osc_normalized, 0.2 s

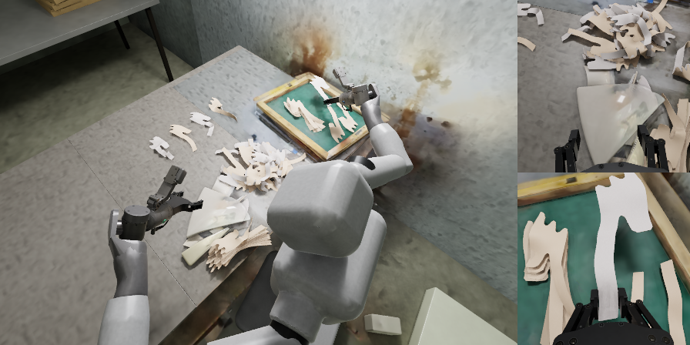R 237 -806 141, 56 -45 -70, -61 -79 2, 23. L 445 -3 247, 6 -71 -71, -100 -9 0, 72. Camera 48 234 1023, 27 -48 -84, -87 -49 0

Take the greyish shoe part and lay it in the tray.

[-0.008, -0.028, -0.004, 0.005, -0.006, -0.021, 1.00, 0.000, 0.000, 0.000, 0.000, 0.000, 0.000, -1.00]
